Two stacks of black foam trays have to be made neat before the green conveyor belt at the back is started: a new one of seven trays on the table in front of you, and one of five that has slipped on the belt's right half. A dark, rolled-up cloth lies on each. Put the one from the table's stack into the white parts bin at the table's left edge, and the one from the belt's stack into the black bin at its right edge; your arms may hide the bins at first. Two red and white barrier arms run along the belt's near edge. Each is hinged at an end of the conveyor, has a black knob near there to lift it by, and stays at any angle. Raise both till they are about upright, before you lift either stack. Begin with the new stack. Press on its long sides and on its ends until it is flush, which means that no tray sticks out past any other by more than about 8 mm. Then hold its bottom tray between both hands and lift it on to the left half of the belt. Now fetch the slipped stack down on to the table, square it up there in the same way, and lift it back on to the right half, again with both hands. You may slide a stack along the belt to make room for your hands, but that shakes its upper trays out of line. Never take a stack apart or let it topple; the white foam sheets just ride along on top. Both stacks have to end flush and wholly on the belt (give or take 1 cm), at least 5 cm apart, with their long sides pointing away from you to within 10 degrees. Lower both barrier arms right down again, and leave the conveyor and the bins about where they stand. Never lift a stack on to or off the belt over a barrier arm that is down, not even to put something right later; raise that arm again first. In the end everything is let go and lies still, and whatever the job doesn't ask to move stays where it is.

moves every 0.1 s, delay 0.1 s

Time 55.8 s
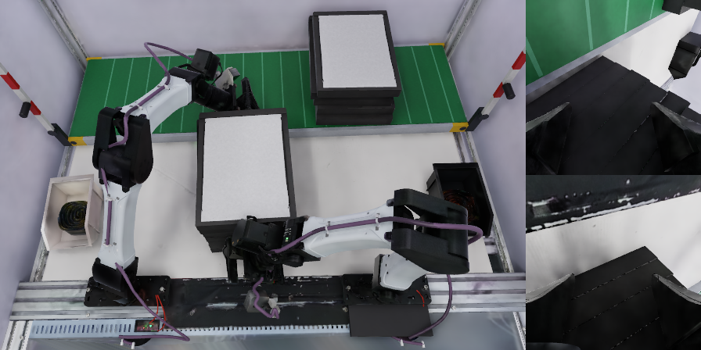C563 R476730314450586493414450496082 L485717403573568507568427506082

R544479505502504503500 L495502496495500499500
R532490507501504500500 L495502496496500499500
R517507504500502496500 L496501499
R513517502500501493500 L496501499
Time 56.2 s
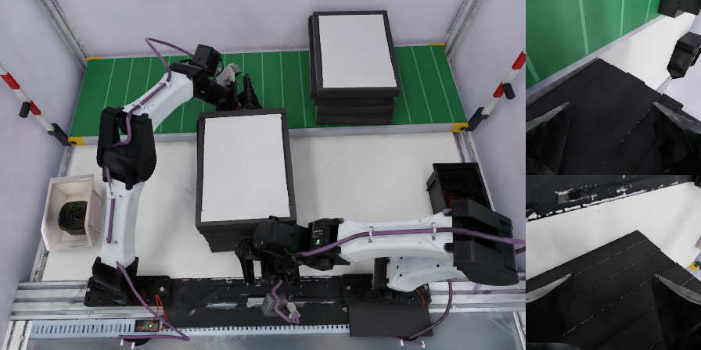C563 R484720311444583494417444495082 L486715405573568505568427506082

R511514502500501495500 L496502500
R509510502500501497500 L497502500
R508509502500501497500 L499502499
R506506502 L501503498
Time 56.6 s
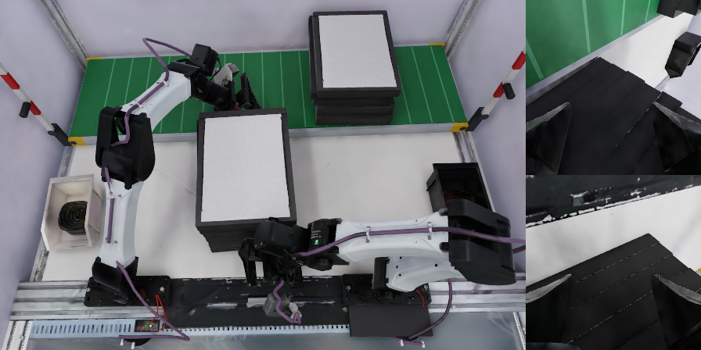C563 R487723312448585494415447496082 L484715405574568505567426507082

R502502501 L501502498
L501502499
L501503498
L500502499
L500502499
